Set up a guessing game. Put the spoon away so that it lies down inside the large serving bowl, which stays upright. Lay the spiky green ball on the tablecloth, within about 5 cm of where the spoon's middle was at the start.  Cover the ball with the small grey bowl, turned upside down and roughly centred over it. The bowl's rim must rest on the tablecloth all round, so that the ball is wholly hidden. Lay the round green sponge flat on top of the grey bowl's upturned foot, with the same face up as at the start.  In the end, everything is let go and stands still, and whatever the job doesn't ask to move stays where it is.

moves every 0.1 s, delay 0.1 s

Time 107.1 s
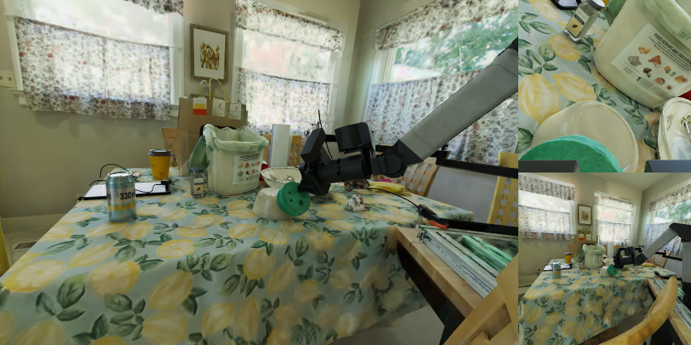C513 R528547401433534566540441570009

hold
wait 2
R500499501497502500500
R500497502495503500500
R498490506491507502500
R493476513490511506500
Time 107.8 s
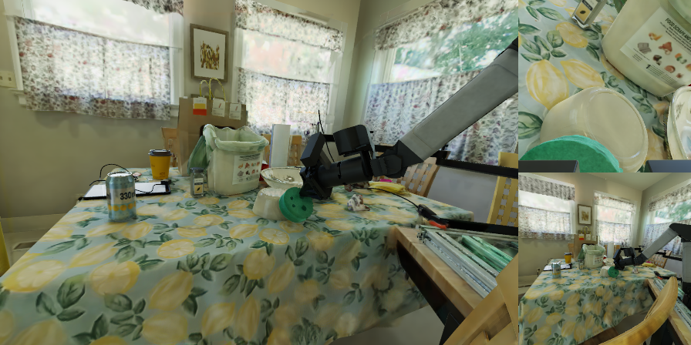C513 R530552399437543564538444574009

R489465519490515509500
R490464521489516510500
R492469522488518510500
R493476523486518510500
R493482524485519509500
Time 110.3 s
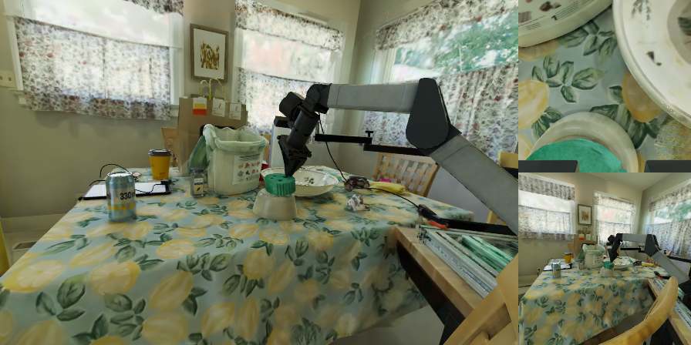C513 R521543421475584547592505539009

R501517503496501500500
R500515503497501500500
R501515503497501499500
R502515502496501499500
R502515503497501499500
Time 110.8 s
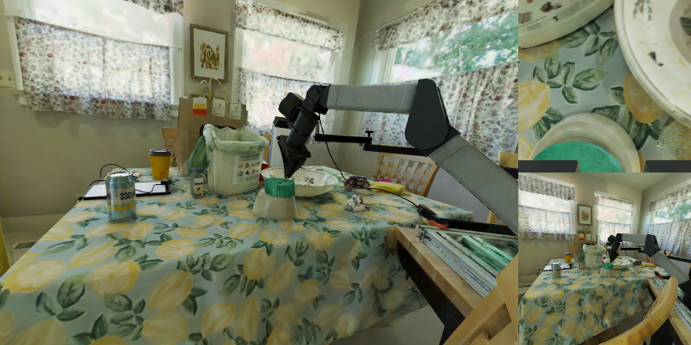C513 R521545421475585546592506539009

R501513503497501499500
R501508502
R499503501
hold
hold
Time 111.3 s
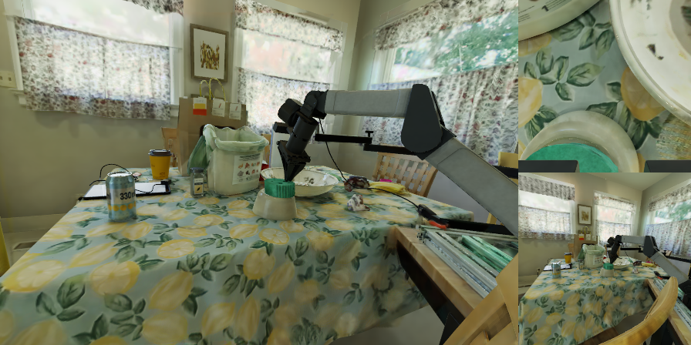C513 R522547421476586545592506538009

hold
hold
R500500500500500500523
R500500500500500500523
R500500500500500500512
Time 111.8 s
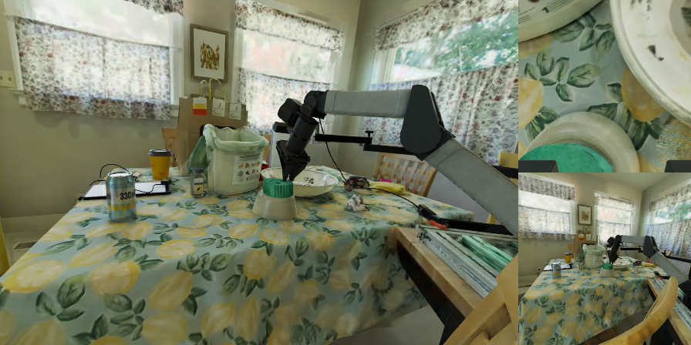C513 R522547422476586545593506537034

hold
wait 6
R500498499
R499498499
R499495499501500501500
R499493500
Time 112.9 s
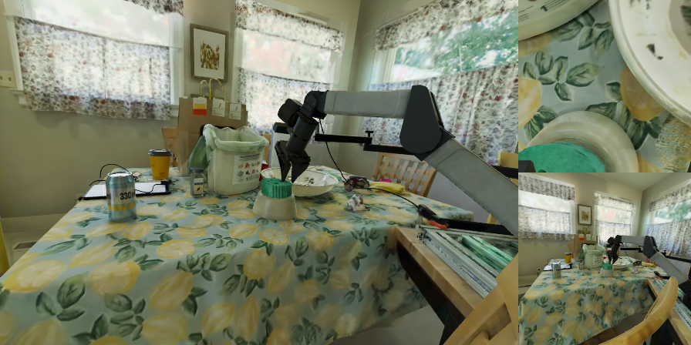C513 R522547421477587544593506537033

R499492500
R499490500502500502500
R499489500502500502500
R499489500
R499489499
R499489500
R499489500
R499489500
R499489500
R499489500
R499489500
R499490500
R499491500
R500491499
R500491500
R500492500
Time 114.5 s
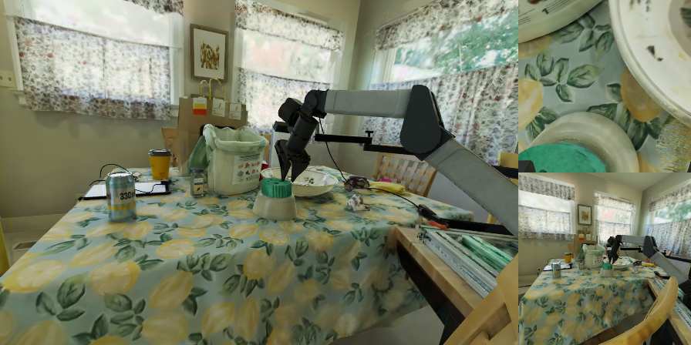C513 R522546421476586545593506537033

R500495500
hold
hold
hold
R500497500501500501500
R500492500
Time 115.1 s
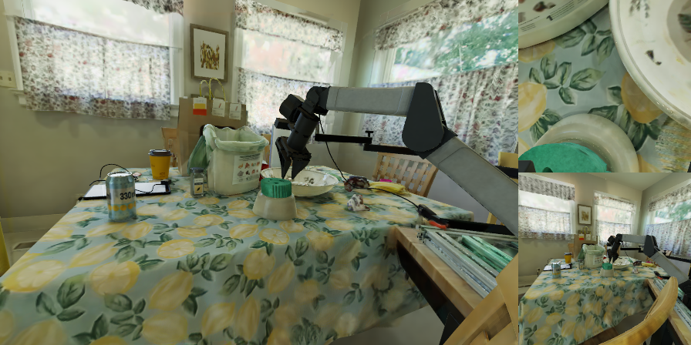C513 R521544422475585546592507537033

R499481493503497503500
R497473488504495504500
R498468472504487503520
R498470457504479501520
R506479448504474497526
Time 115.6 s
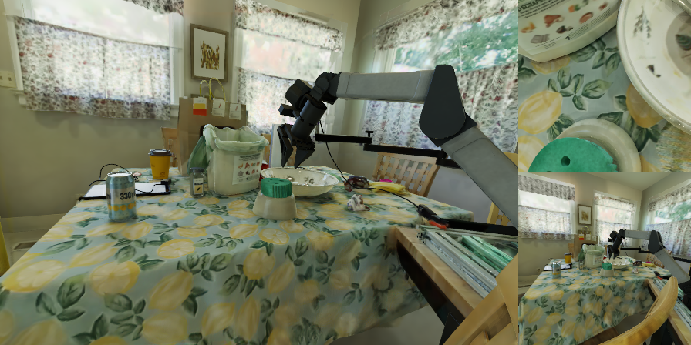C513 R522529414464579550588510547058

R514487448505473495515
R523496450506473494512
R527501449506473494500
R525507459505477494500
R519511469504481494500
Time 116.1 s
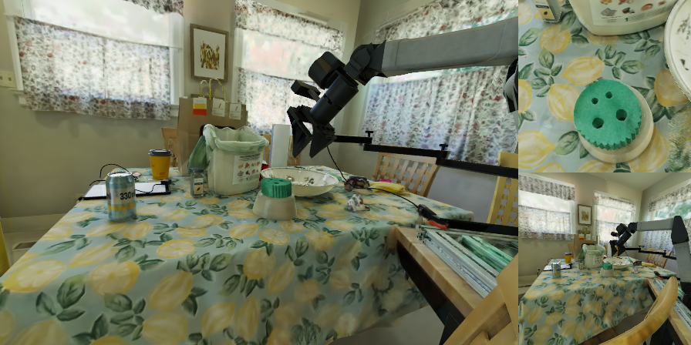C513 R530522396452575545572504570072

R509515482502487495500
R504519490500492495500
R501518496499495495500
R501517497498496495500
R501516497498497496500
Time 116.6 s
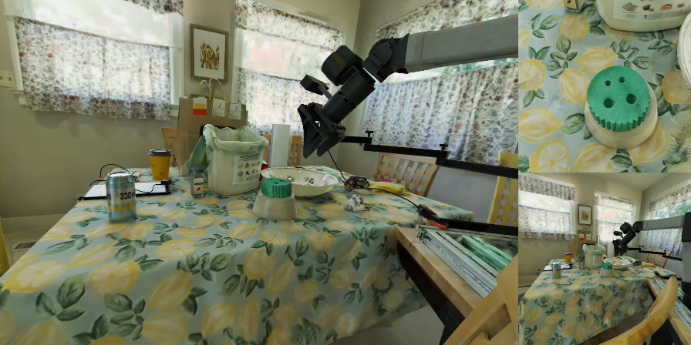C513 R532521392449574543565501576072

R501515497498497496500
R501515497498498496500
R500512498499499497500
R500510499
R500509501
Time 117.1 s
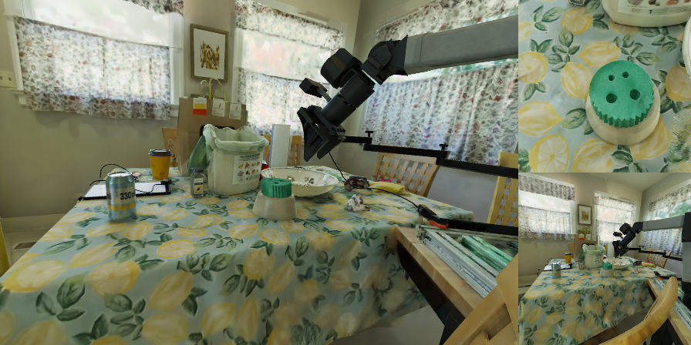C513 R532524391450576541563500577072

R500505502
R499504502
R500504502
R500504502
R500502501
hold
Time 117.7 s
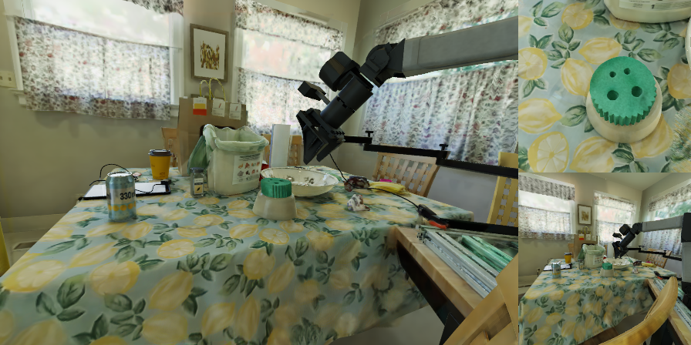C513 R532525391450576541563500578072

hold
hold
hold
hold
hold
